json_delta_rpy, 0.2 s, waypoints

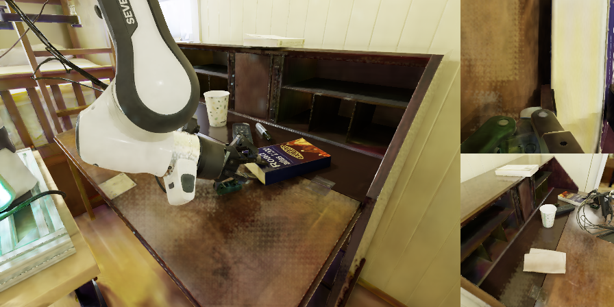R 435 -391 11, 86 -30 -42, 39 -15 91, 36. Camera 88 -655 286, 61 63 -48, 72 -70 0

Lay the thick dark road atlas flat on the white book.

{"arm": {"position": {"x": 3.2, "y": -2.9, "z": 19.2}, "rotation": {"roll": -1.0, "pitch": -1.7, "yaw": 0.0}, "grip": 0.00}}
